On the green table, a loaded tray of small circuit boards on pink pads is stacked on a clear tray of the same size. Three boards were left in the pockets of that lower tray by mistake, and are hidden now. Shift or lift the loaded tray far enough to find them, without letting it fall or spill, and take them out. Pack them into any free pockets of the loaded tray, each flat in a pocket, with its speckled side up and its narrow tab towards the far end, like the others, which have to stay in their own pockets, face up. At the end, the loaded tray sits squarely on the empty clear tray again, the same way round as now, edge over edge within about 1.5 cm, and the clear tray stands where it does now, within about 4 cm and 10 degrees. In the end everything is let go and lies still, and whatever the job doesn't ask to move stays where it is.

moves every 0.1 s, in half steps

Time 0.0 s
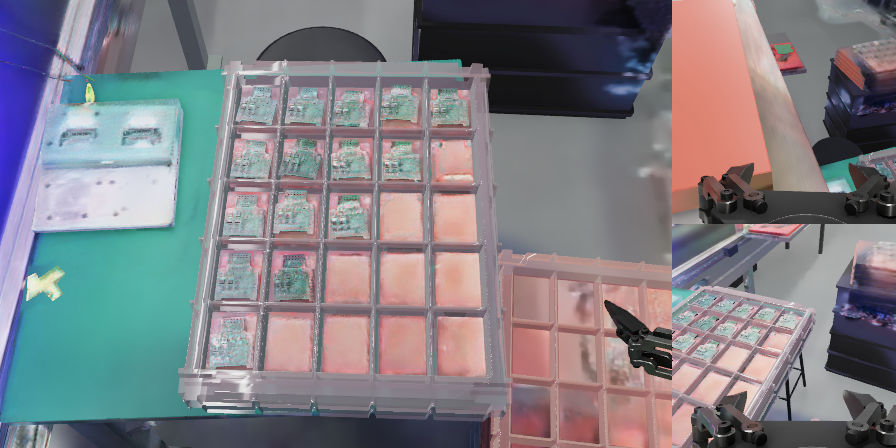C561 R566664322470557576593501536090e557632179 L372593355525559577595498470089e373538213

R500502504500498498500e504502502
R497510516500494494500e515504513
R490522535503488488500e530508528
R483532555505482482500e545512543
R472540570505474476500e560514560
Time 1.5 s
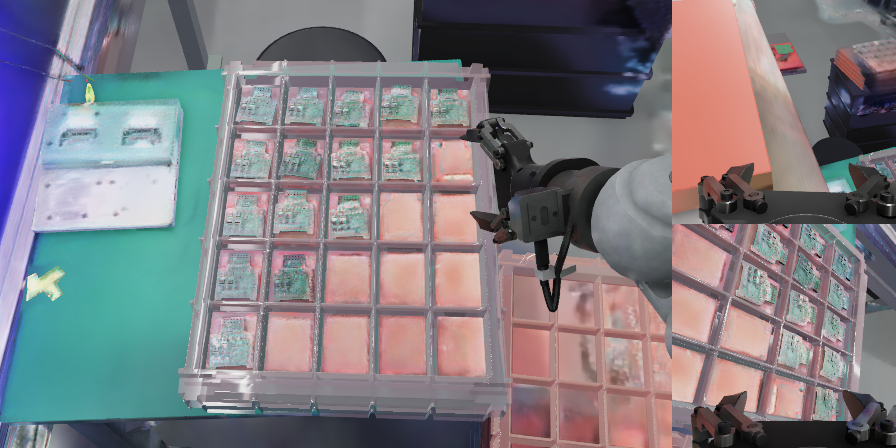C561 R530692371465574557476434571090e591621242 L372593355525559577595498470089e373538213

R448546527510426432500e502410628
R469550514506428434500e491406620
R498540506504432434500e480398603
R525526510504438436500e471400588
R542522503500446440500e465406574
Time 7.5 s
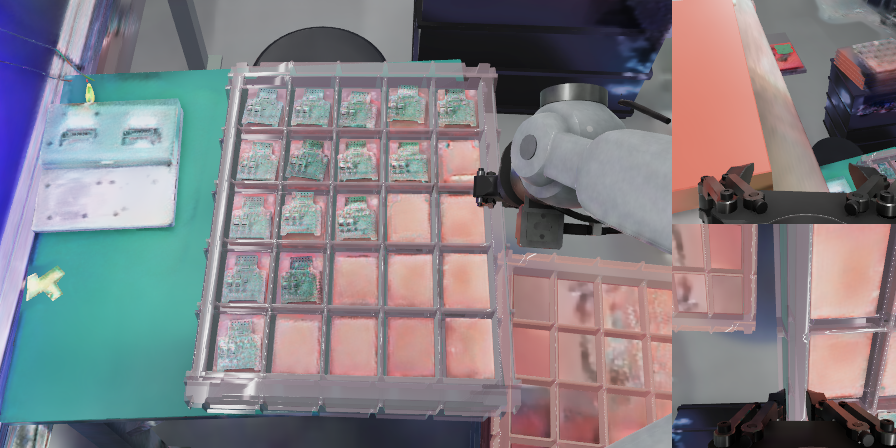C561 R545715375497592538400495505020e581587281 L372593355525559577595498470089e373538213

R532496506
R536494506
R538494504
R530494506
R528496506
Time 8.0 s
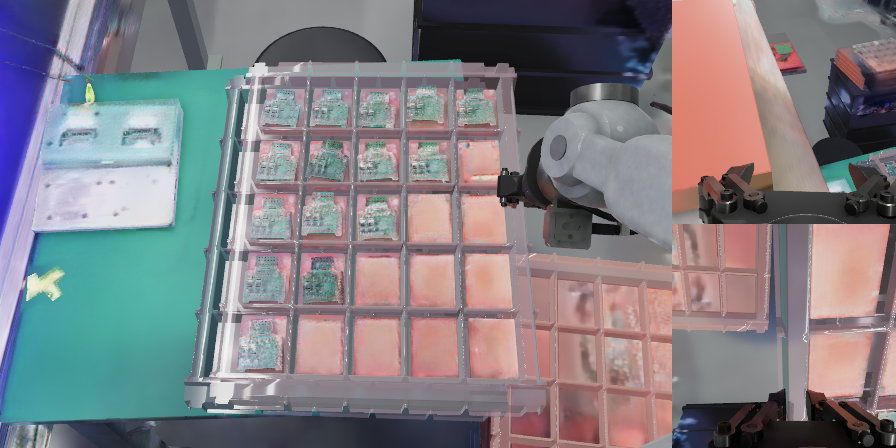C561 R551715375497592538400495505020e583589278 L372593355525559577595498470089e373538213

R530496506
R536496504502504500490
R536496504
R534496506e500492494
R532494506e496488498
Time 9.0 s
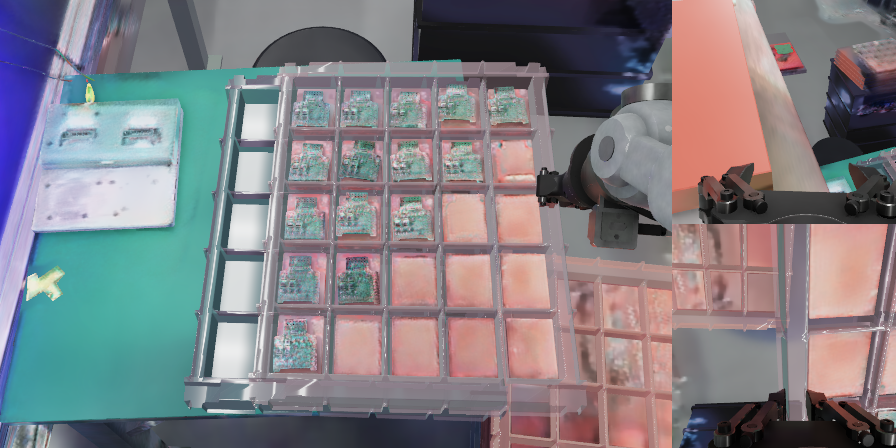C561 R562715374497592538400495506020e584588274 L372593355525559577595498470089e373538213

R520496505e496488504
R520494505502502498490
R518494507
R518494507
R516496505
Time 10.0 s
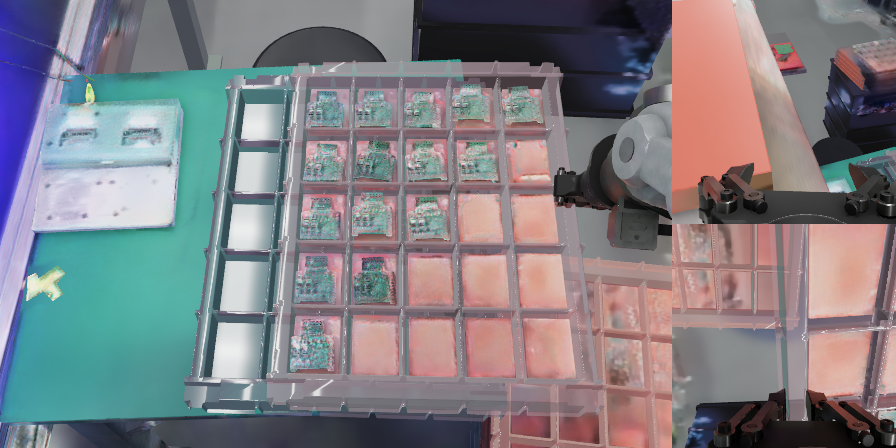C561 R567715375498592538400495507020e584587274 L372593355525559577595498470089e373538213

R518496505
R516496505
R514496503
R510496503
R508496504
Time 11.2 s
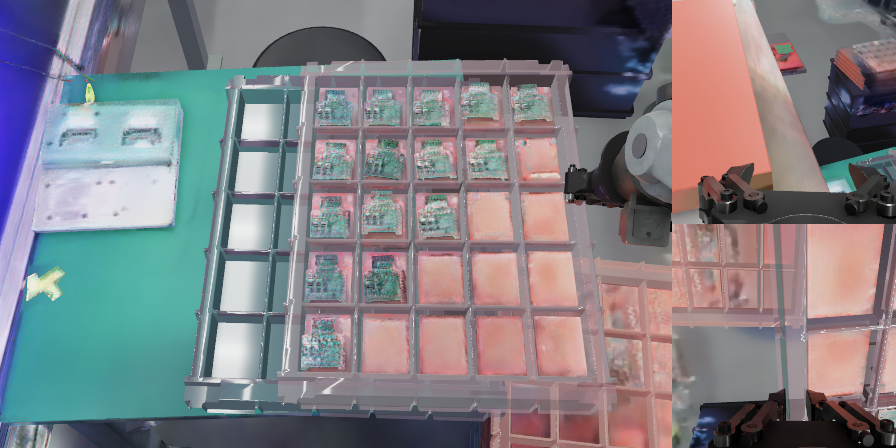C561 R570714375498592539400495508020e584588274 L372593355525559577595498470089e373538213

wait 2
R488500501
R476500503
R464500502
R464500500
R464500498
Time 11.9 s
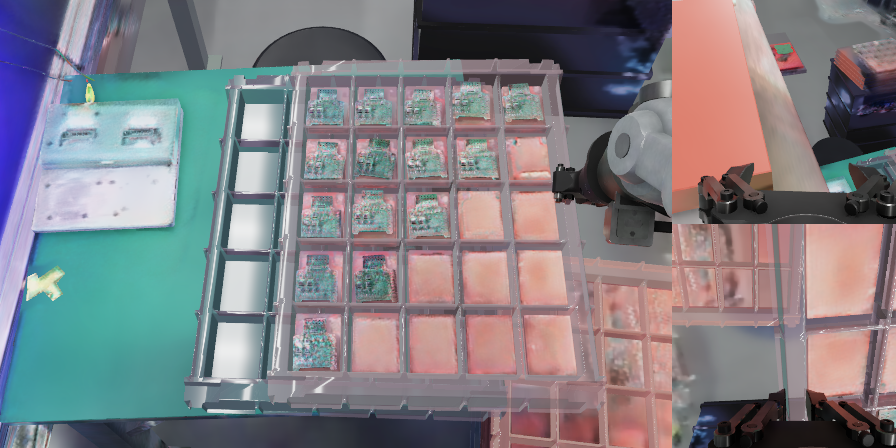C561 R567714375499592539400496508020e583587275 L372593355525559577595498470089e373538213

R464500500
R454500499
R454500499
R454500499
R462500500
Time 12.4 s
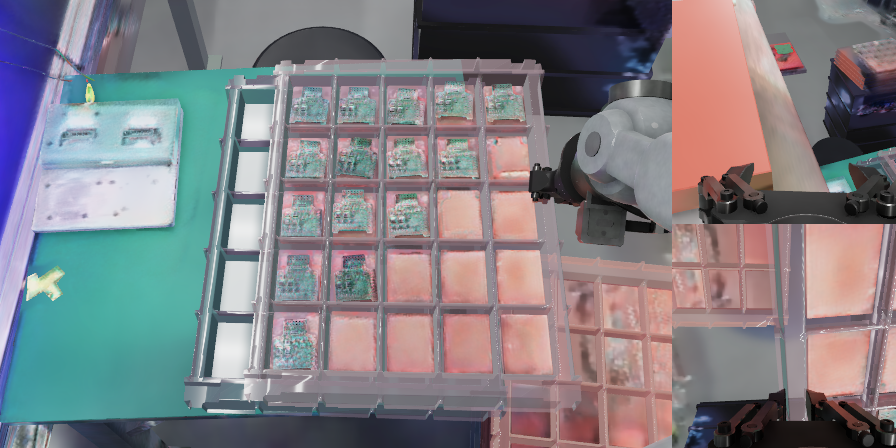C561 R560714376499592539400496509020e582586277 L372593355525559577595498470089e373538213

R462500498500500502490
R460502498
R454502497
R456500499
R456500499
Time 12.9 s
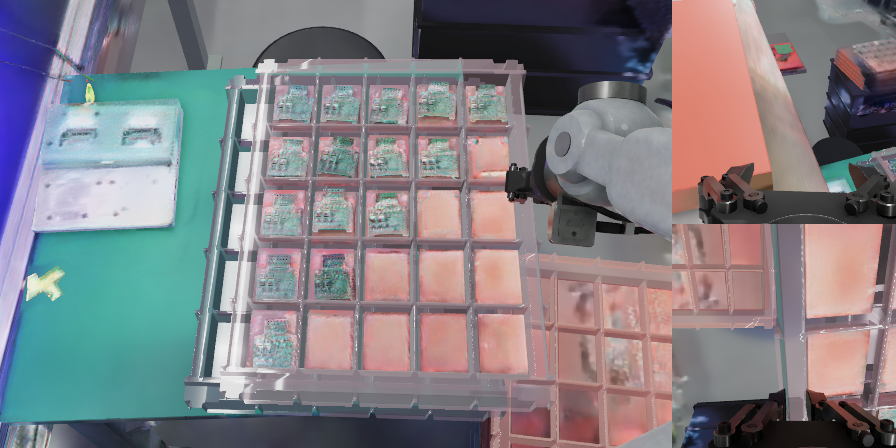C561 R553714376500592539401496510020e580585280 L372593355525559577595498470089e373538213

R454500499
R462500498
R464500498
R462502498
R456502497
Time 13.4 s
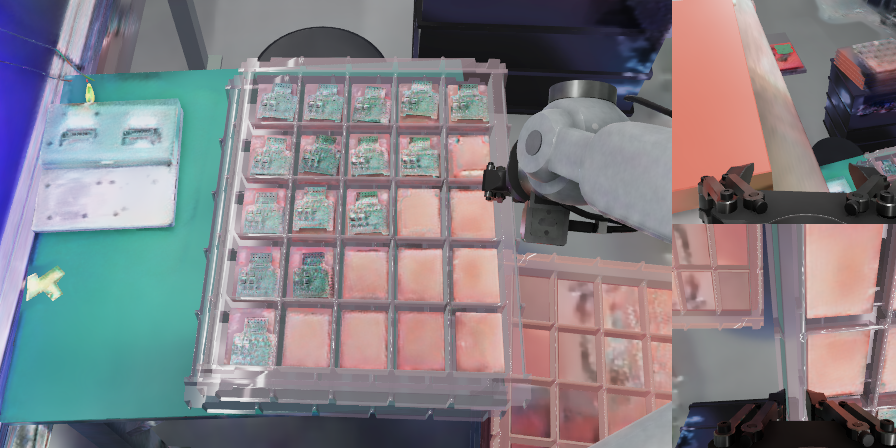C561 R547714376500592539401496510020e579584283 L372593355525559577595498470089e373538213

R454502497
R454500497
R454500497
R464500496
R464502496
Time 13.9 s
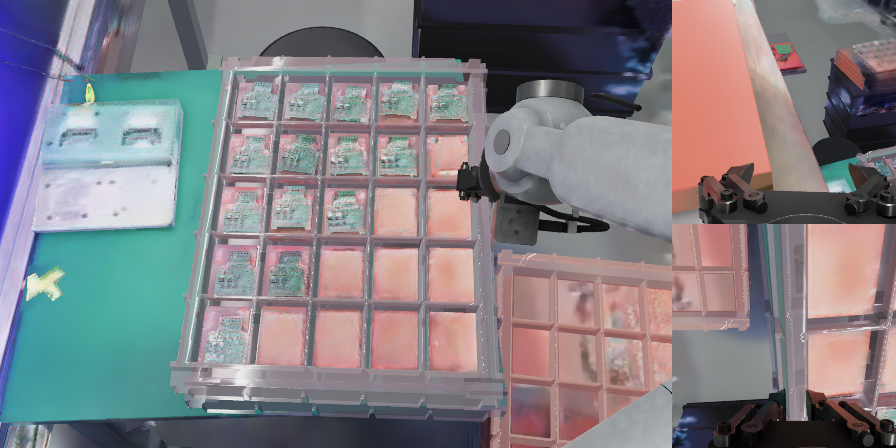C561 R540714376500592539401496510020e576583287 L372593355525559577595498470089e373538213

R462502498
R454502497
R454500497
R454502495
R456502497
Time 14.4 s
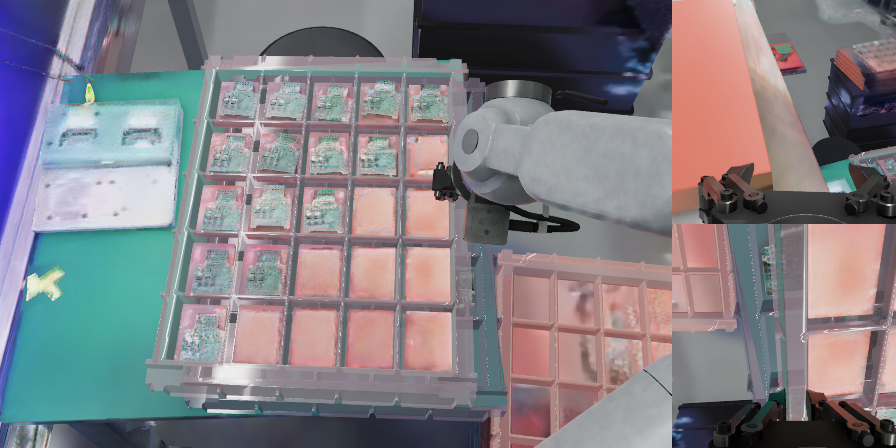C561 R532714377500592539401496510020e574582291 L372593355525559577595498470089e373538213

R464502496
R464500496
R460502496
R454502497
R456502495
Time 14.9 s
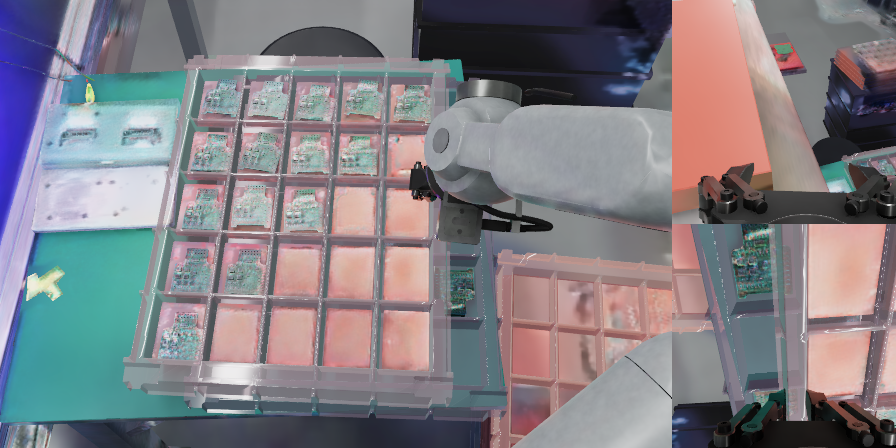C561 R526714377500592539401496510020e571582295 L372593355525559577595498470089e373538213

R456500495
R456502495
R462502496
R464502496
R460502496
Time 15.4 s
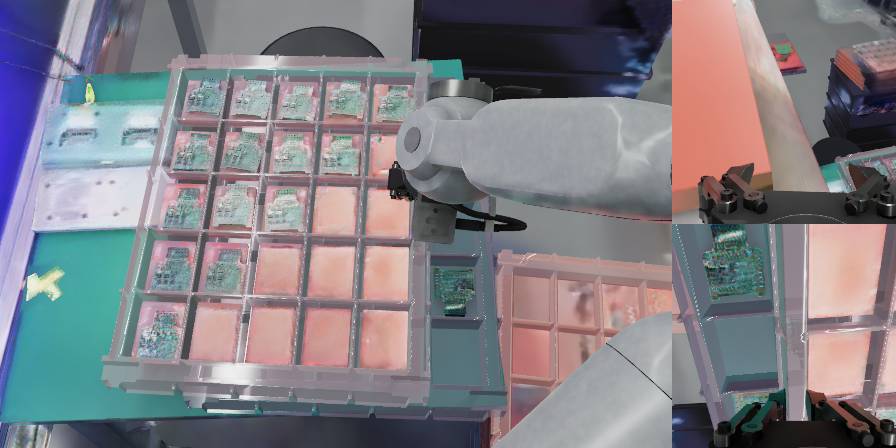C561 R520714377500592539401496510020e568581299 L372593355525559577595498470089e373538213

R454502495
R454502495
R454502495
R454502495
R462502494
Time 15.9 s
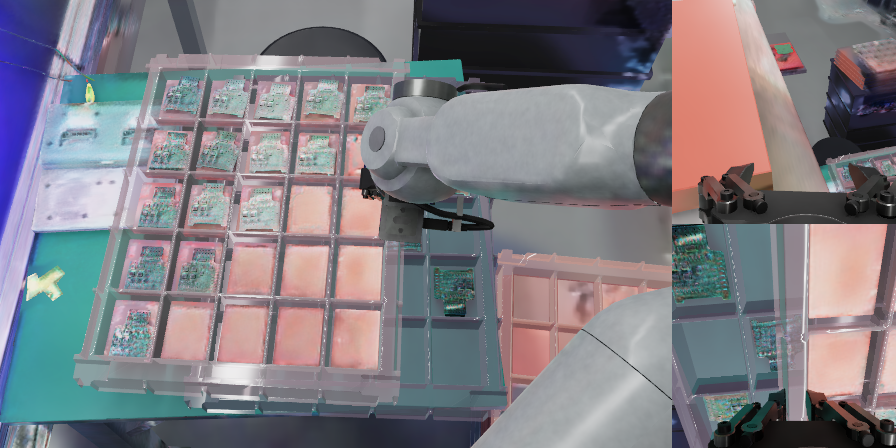C561 R512714378499592539401495510020e564581303 L372593355525559577595498470089e373538213

R466502494
R464502496
R460502496
R460502496
R460502496
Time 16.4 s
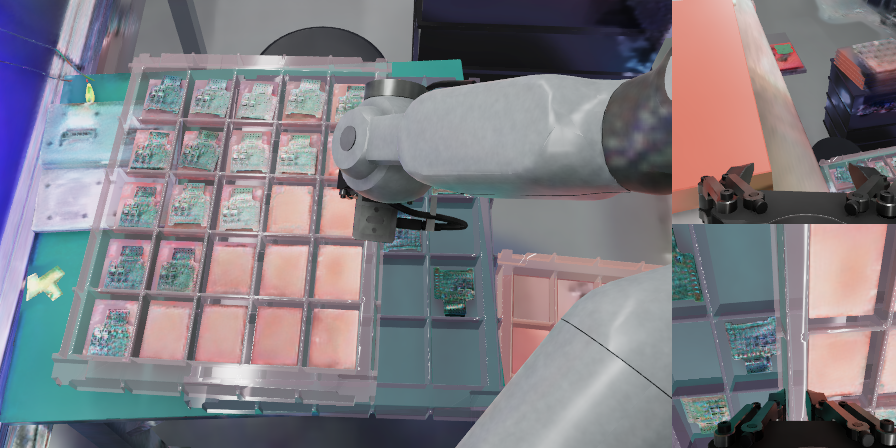C561 R505714378499592539401495510020e560581307 L372593355525559577595498470089e373538213

R458502495
R466502494
R468502494
R464502496498500500490
R460502496
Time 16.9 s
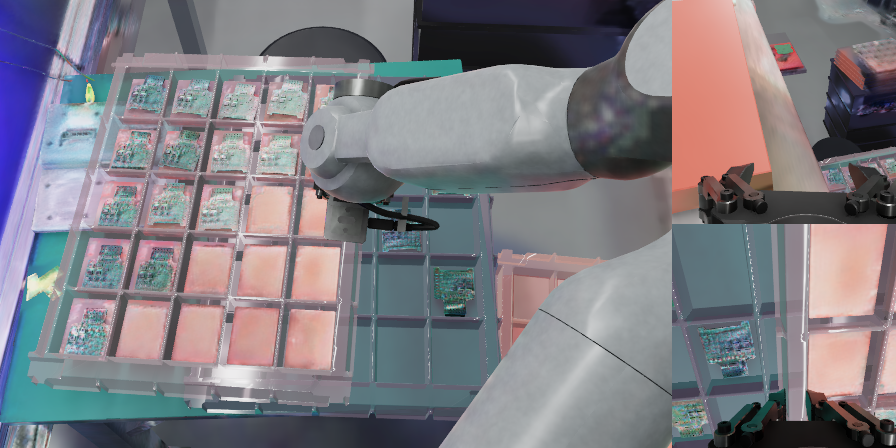C561 R498714378500592539401496510020e556581310 L372593355525559577595498470089e373538213

R460502498
R462504498
R460502498
R468502496
R470502496
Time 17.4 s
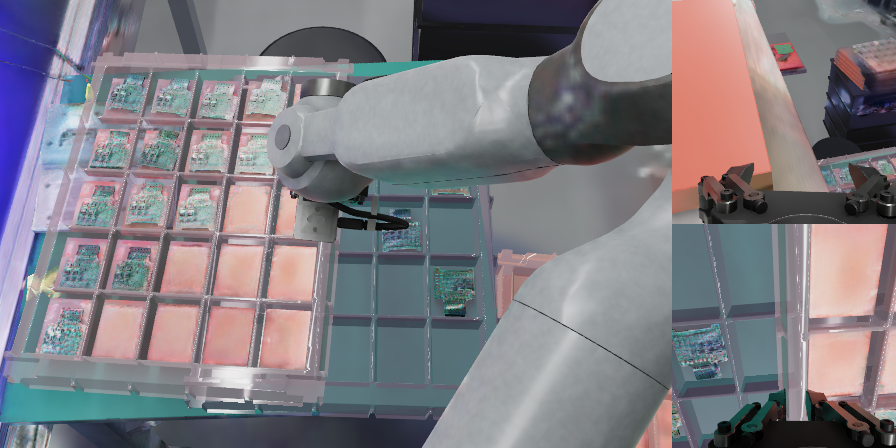C561 R491714378500592539401496510020e551581314 L372593355525559577595498470089e373538213

R470502496
R468502498
R470502498
R474502496
R476502497
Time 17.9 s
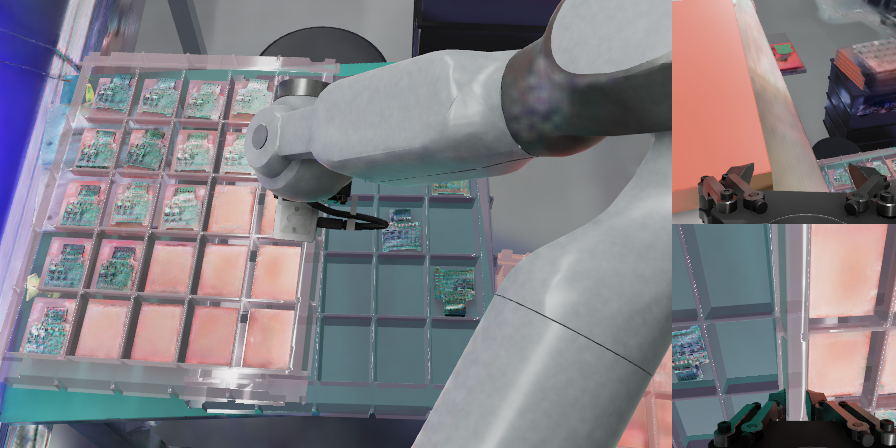C561 R486714378500592539401496510020e547582317 L372593355525559577595498470089e373538213

R476502497
R478502497
R480502497
R482502497
R482502497
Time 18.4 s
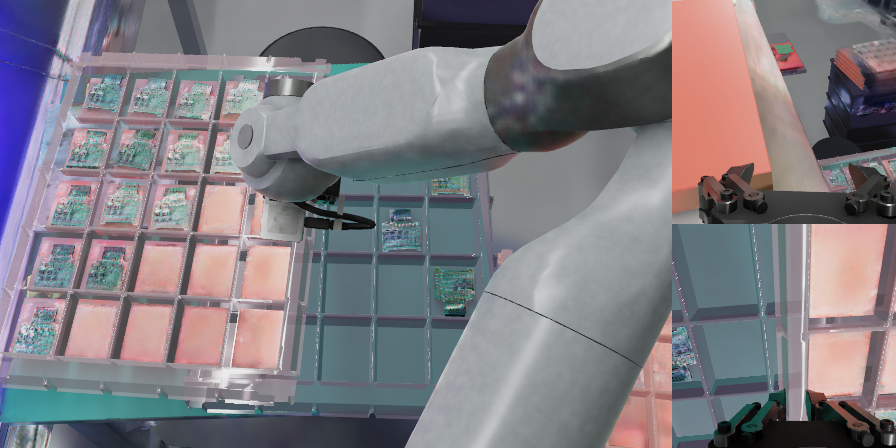C561 R483714378500592539401496510020e545582318 L372593355525559577595498470089e373538213

R482502497
R482502497
R482502495
R482502495
R482502497
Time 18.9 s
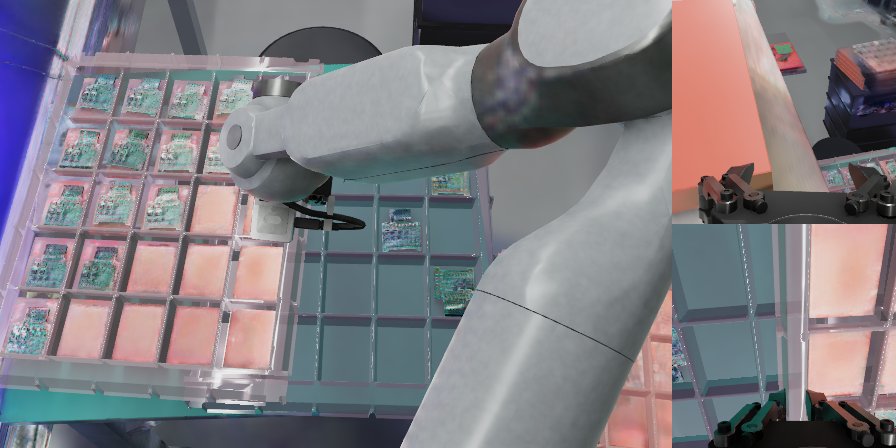C561 R481714378500592539401496510020e543582319 L372593355525559577595498470089e373538213

R482502497
R482500497
R482500495
R484502497
R488502497
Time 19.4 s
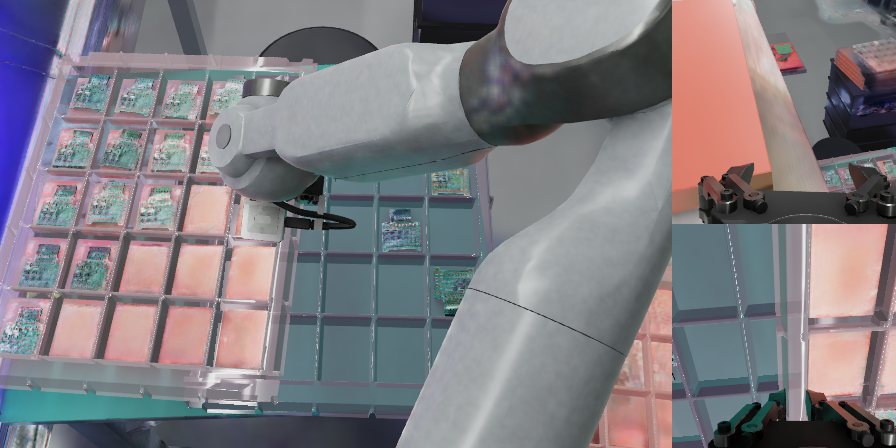C561 R479714378500592539401496510020e542582320 L372593355525559577595498470089e373538213

R492502496
R492502496
R492502496
R494502496
R496502498
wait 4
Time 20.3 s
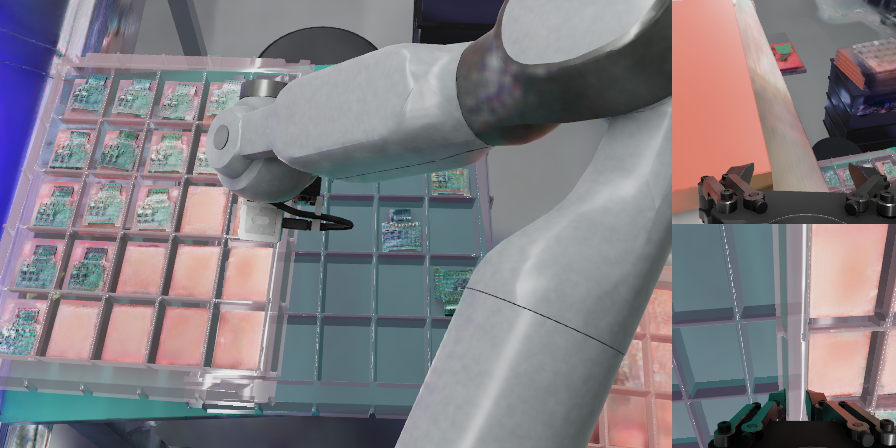C561 R478714378499592539401495510020e542583320 L372593355525559577595498470089e373538213

R500500498500500500520
R500500498500500500520
R500500500500500500517
R506500500500502500505
R506500500
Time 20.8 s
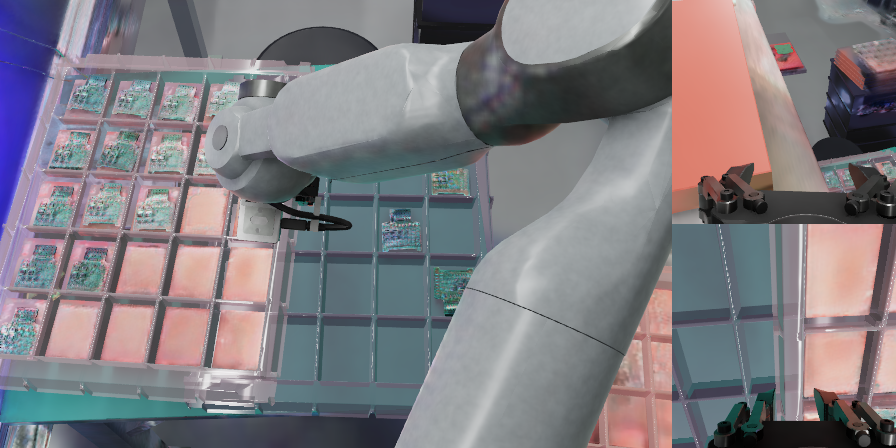C561 R477714378499592539401495509038e542582320 L372593355525559577595498470089e373538213

R504502500
hold
R504486498
R502470498
R500460502
R498458504
R498474502
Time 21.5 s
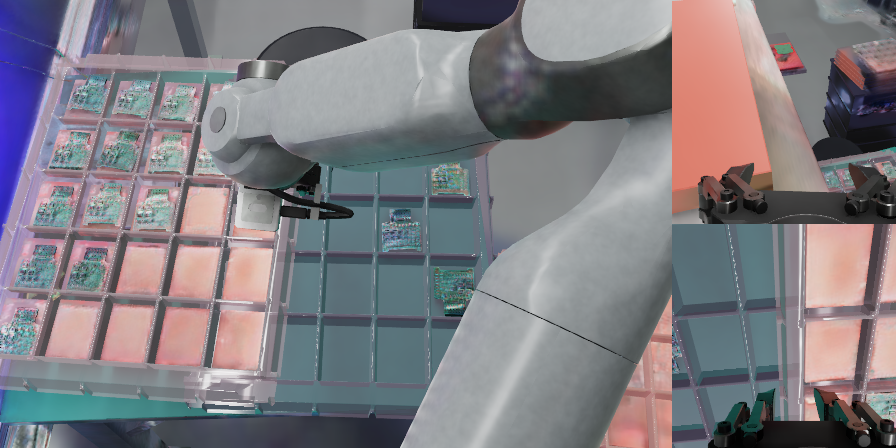C561 R478707378499592539401495510038e543579318 L372593355525559577595498470089e373538213

R498488502
hold
hold
R506498500e506502496
R528498506496498500500e529508488
R559498512492494500500e556518473
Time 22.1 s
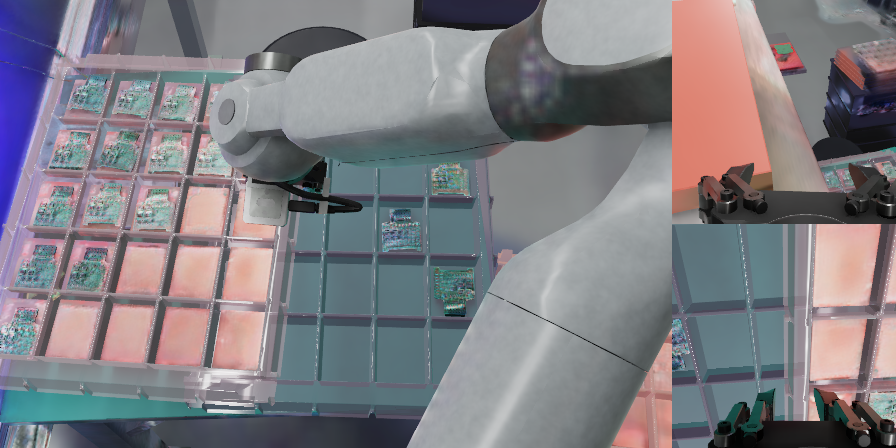C561 R481707377499593536400496507038e547580315 L372593355525559577595498470089e373538213

R593496518490496499500e579528461
R615498513488498497500e589536449
R628502504486500497500e588540443
R625506496486500497500e578540443
R609508493490502497500e561534450
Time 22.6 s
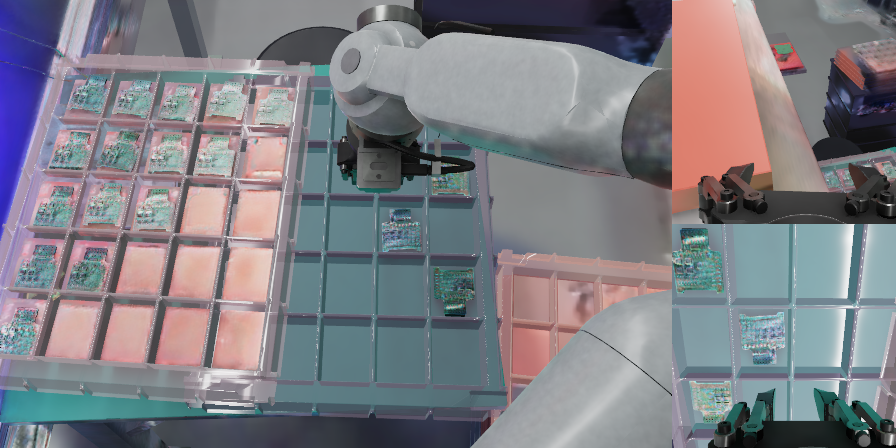C561 R509707377501597525400500503038e565587304 L372593355525559577595498470089e373538213

R570506494494502500500e538522466
R530502496e517510485
R508500500
hold
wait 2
R500512502
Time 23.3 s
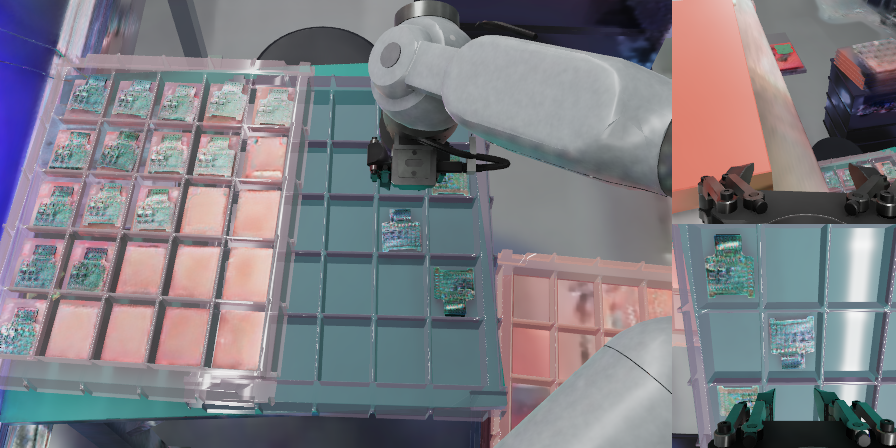C561 R515708377501597523400500504038e570589300 L372593355525559577595498470089e373538213

R500524502500498498500
R498532498500496498500
R498532496
R500528496500498500500
R500526496
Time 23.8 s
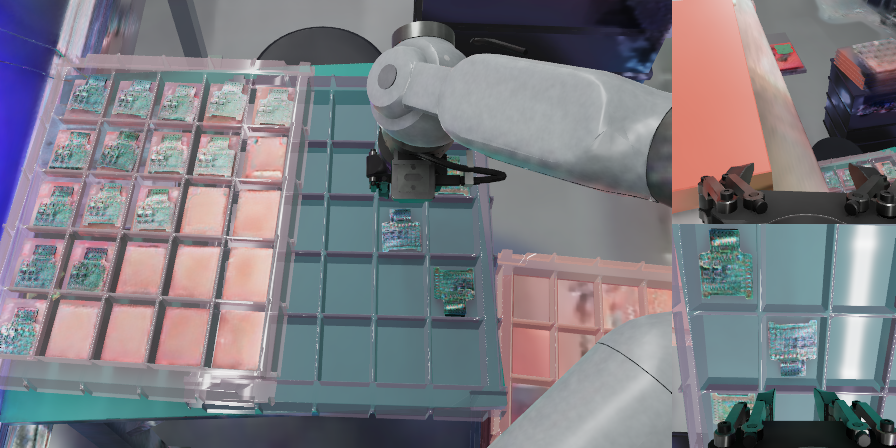C561 R514714377501597524400500501038e569592302 L372593355525559577595498470089e373538213

R500524498498498500500e489498511
R500524496e487496513
R502520500
R500518500
R500520498500498500500
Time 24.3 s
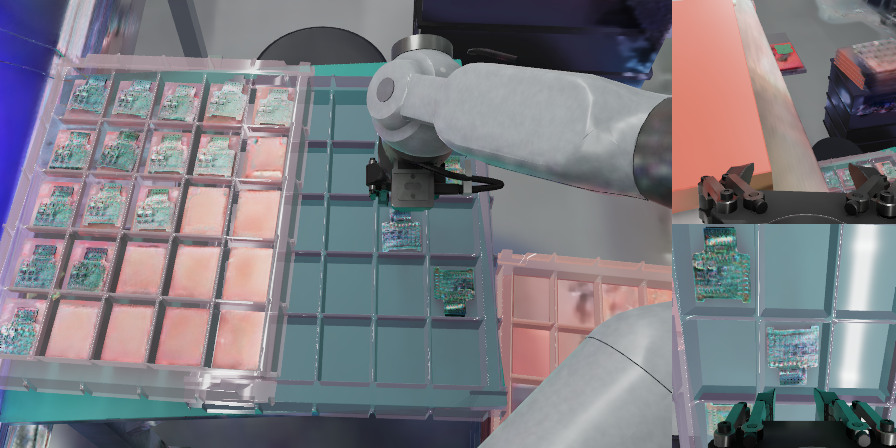C561 R514718377500597523400500500038e567592304 L372593355525559577595498470089e373538213

R500518498
R502514498
R502514498
R502514500
R502514498
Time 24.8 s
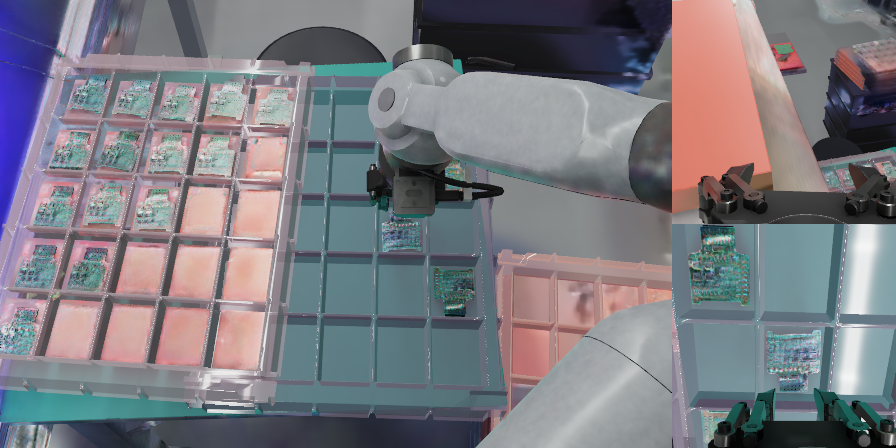C561 R514721377500597523400500500038e567593305 L372593355525559577595498470089e373538213

R500512498
R500514498e489496509
R500514500e489496509
R502512500
R500510502
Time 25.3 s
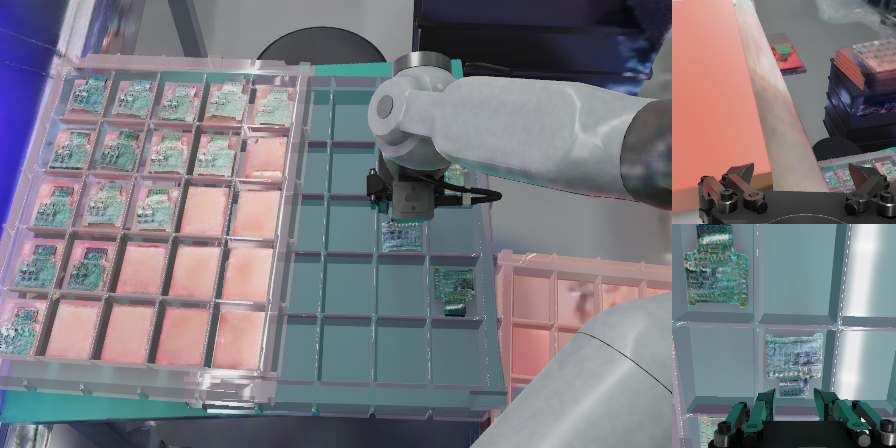C561 R514724377500597523400500500038e566593306 L372593355525559577595498470089e373538213

R500512498
R502512498
R502512498
R500508500
R500504500
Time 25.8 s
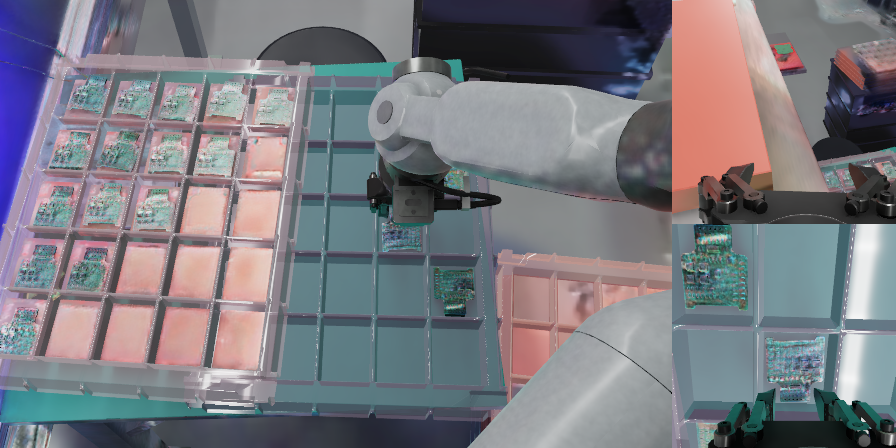C561 R514725377500597523400500500038e566594307 L372593355525559577595498470089e373538213

hold
hold
R500502500500500498478
R500502500500500498478
R500502498500500500484
R500502498500500500490
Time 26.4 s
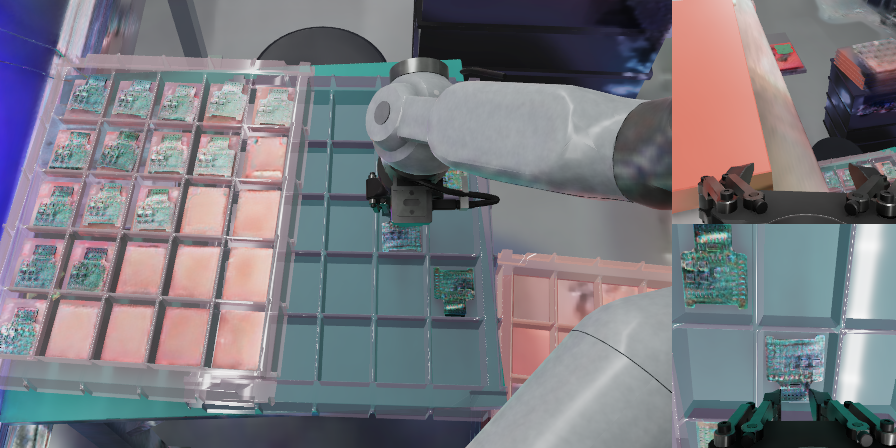C561 R514725377501597523400501500027e565594307 L372593355525559577595498470089e373538213

R500500498500500500490
R500500498500500500490
R500480500
R502458500
R500430506
R500416508
R497420510
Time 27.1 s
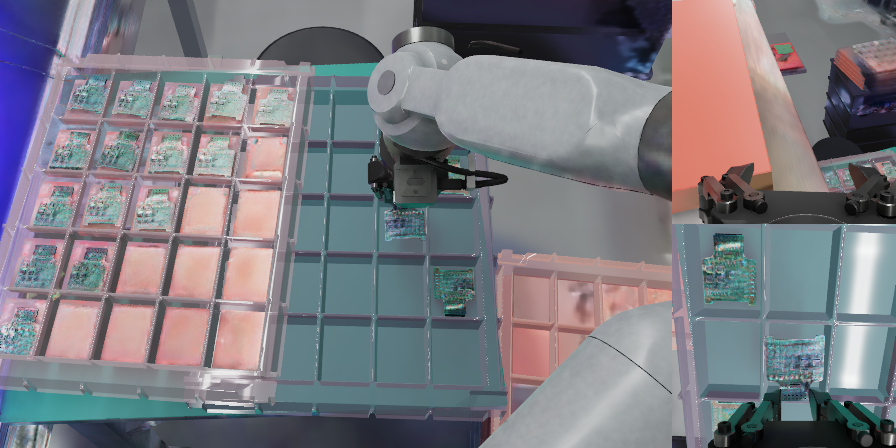C561 R515714376501598522400501500027e567589303 L372593355525559577595498470089e373538213

R497430510
R496458506
R496480506e496484496
R498494502e496490500
R500496502
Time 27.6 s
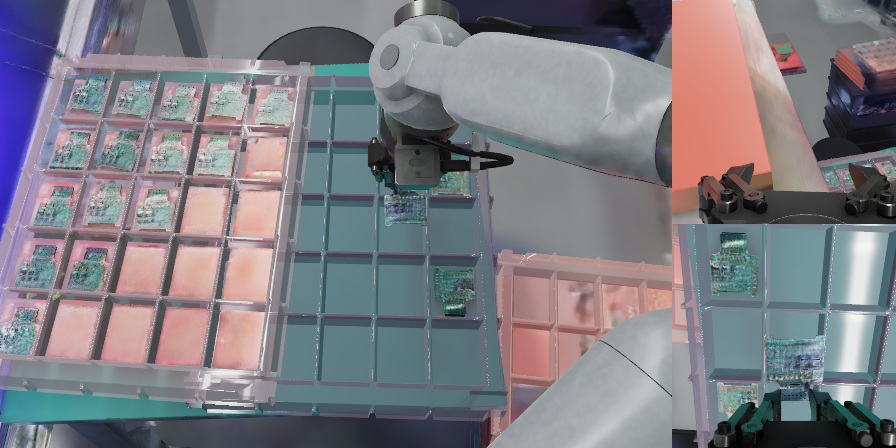C561 R515707376501597523400501500027e568585300 L372593355525559577595498470089e373538213

R498496504
R498496504
R498496502
hold
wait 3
R486498503e494500508
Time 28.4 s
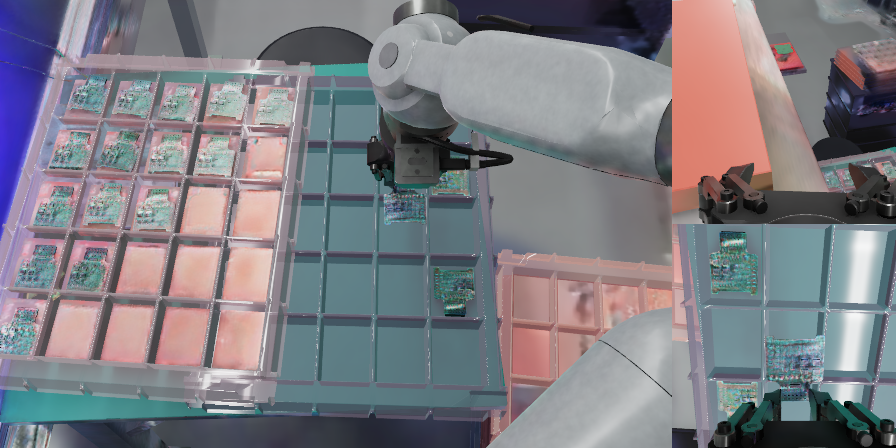C561 R514706377501597523400501500027e567585301 L372593355525559577595498470089e373538213

R446496505504500500490e476498525
R394496498506502500490e455498547
R351502473504500502490e436500564
R331508448502500502490e422504571
R334514422496502500490e414510571
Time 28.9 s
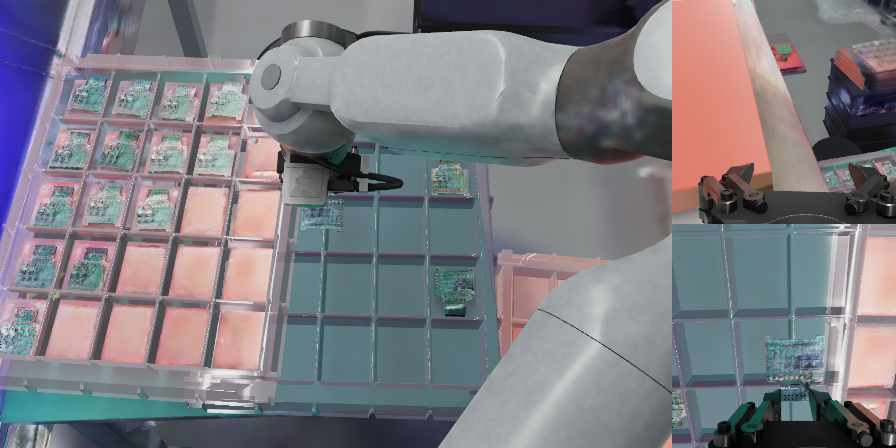C561 R486705372501596527400500506027e555585312 L372593355525559577595498470089e373538213

R354516405492500500490e416516565
R385514409492500500490e431516550
R430512434494500498490e454512531
R468508468e479508515
R491504489
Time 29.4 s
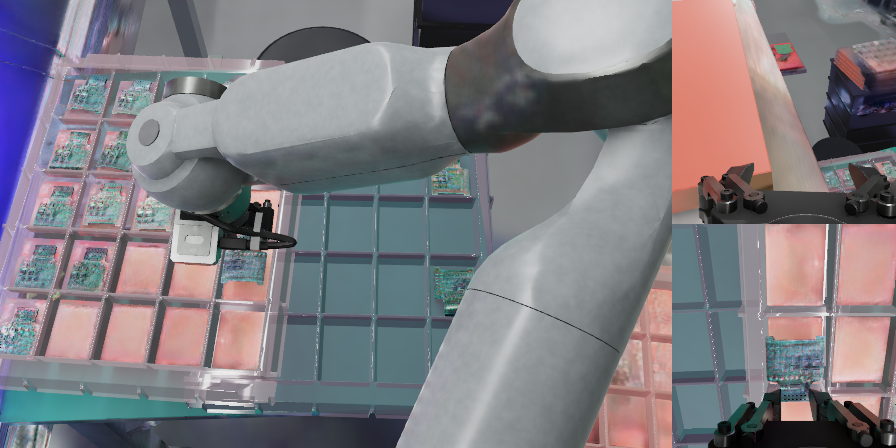C561 R466707358503597523400501508027e542587322 L372593355525559577595498470089e373538213

hold
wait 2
R500508500
R500512500
R500514502
R502516502
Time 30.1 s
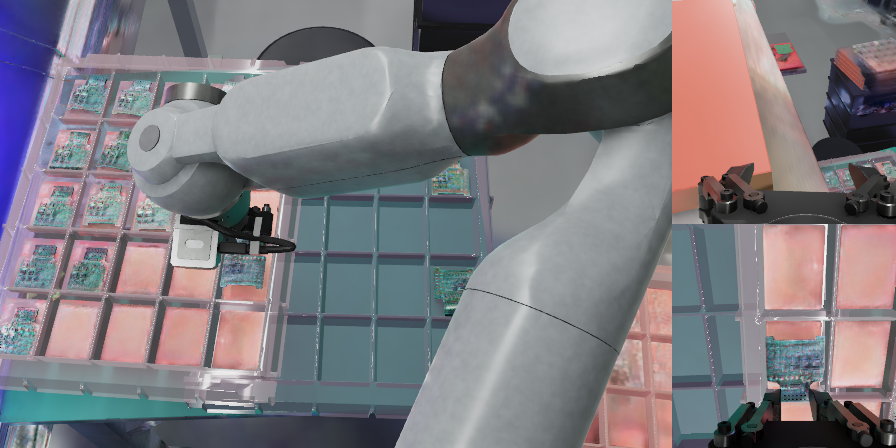C561 R466709357502597523400501507027e542588322 L372593355525559577595498470089e373538213

R504514502500502500490
R504512500
R504510502
R504510502
R502512502
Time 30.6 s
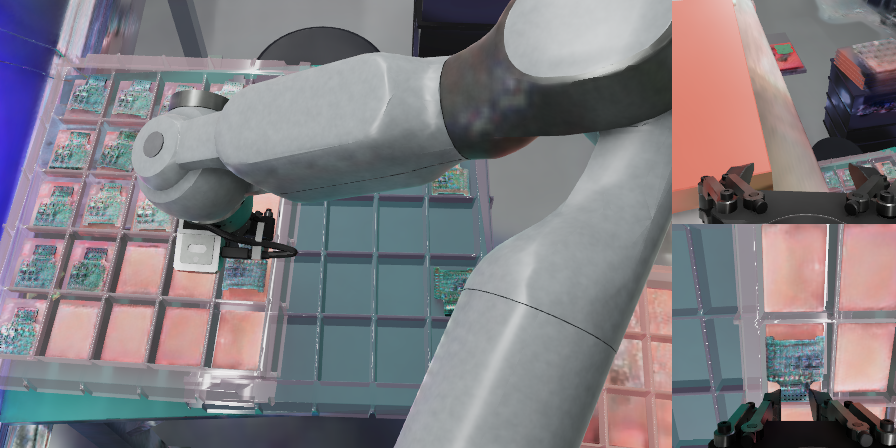C561 R466712357502597523400501508027e542590323 L372593355525559577595498470089e373538213

R502512502
R502512502
R502512502
R502512502
R504512502
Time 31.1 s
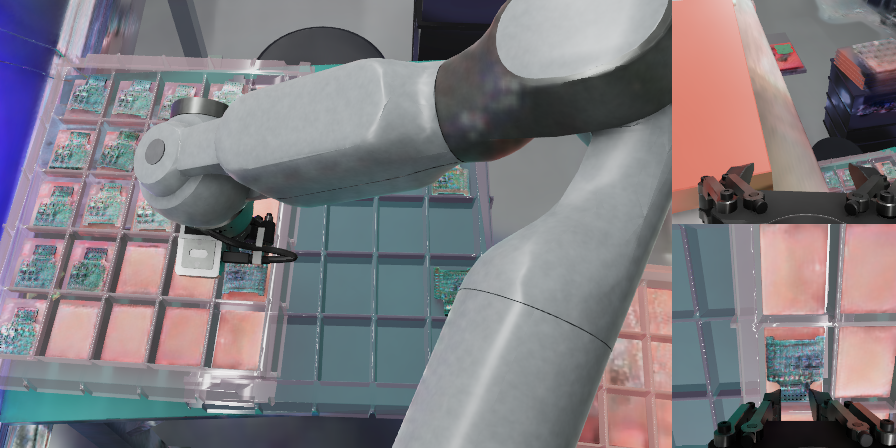C561 R466714357502597523400501508027e541591324 L372593355525559577595498470089e373538213

R504512502
R502508502
R502504502
hold
hold
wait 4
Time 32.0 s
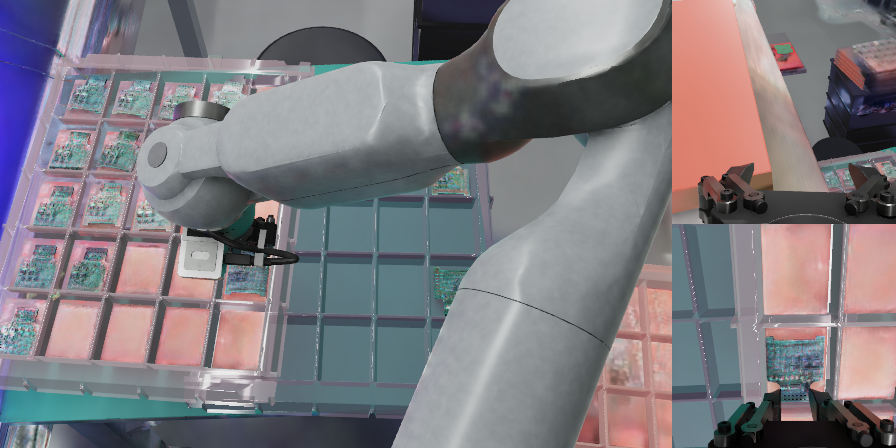C561 R466715358503597523400501508027e541592324 L372593355525559577595498470089e373538213

R500500500500502500514
R500500500500502500512
R500500498500500498509
hold
hold
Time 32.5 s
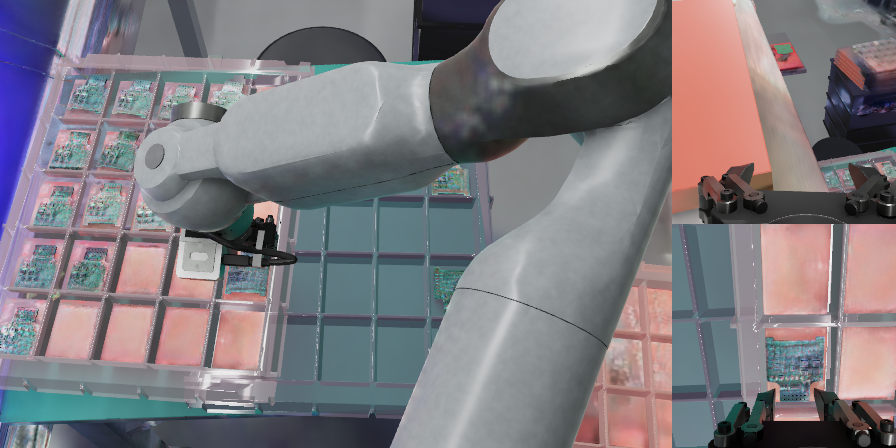C561 R466715358503597523400501509038e540591324 L372593355525559577595498470089e373538213

hold
hold
R500482500
R500464500
R496452504
R498450504
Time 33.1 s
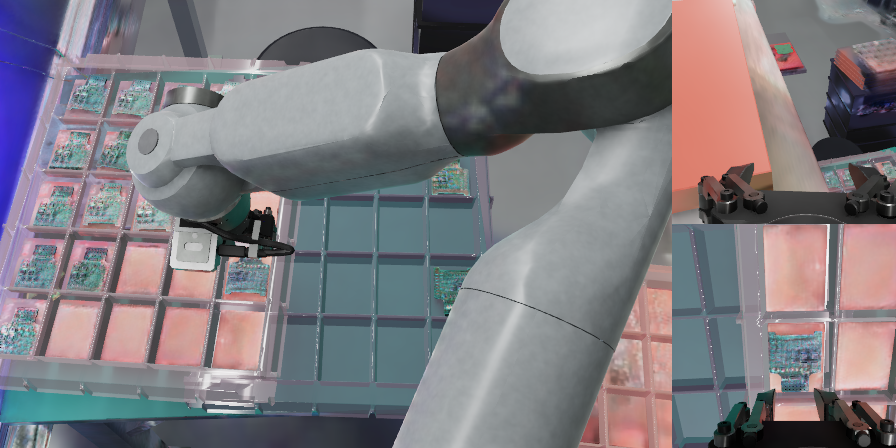C561 R467709357504597523400502509038e541589323 L372593355525559577595498470089e373538213

R498468504
R500486504
hold
hold
R509498521504500502500e510498495
R537498576510498505500e529496484
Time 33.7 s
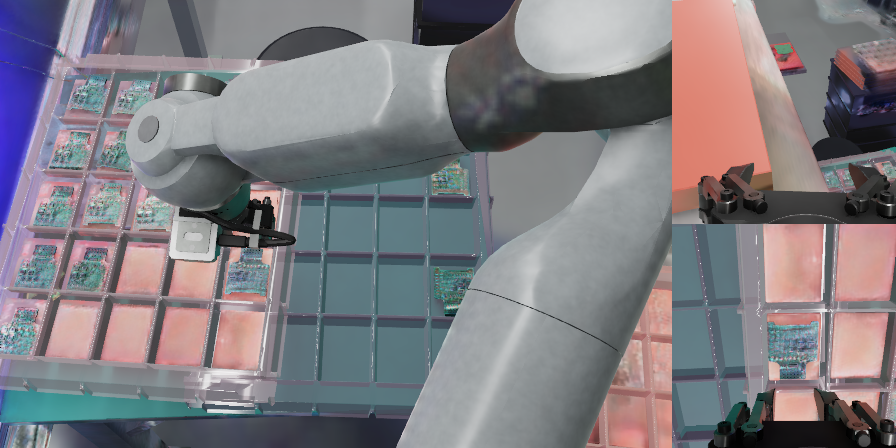C561 R467707361502597525400500507038e544587320 L372593355525559577595498470089e373538213

R588498642516496507500e550492469
R651494678518498505500e569490454
R712494671514502499500e578492443
R748500631508504494500e578498439
R754506580500504494500e570500440
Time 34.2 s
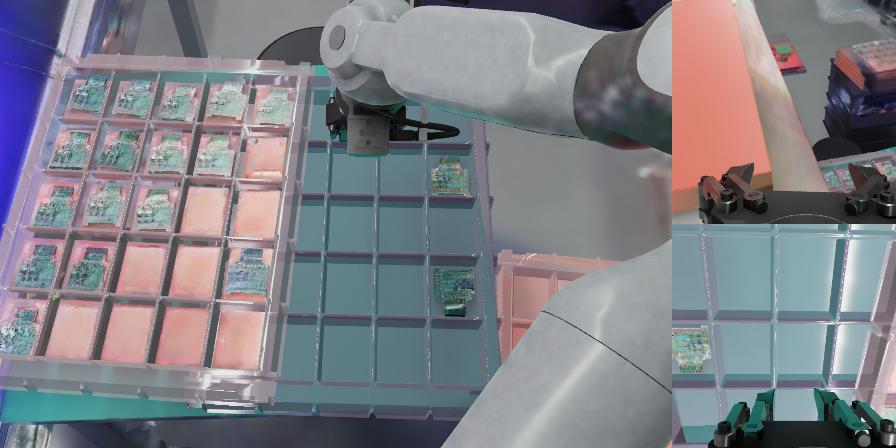C561 R508707395498594534400498501038e558585310 L372593355525559577595498470089e373538213

R722508534494506494500e555502449
R650504511496508496500e534502466
R564500504e515502485
R516500501
hold
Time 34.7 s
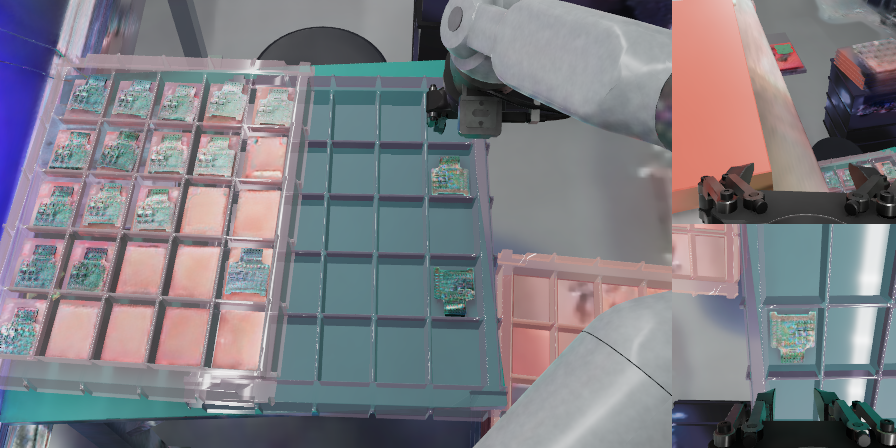C561 R533708398502595532400500504038e565586304 L372593355525559577595498470089e373538213

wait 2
R502510500
R500522498
R500532496
R498534496e485502517
R498526498e483498517
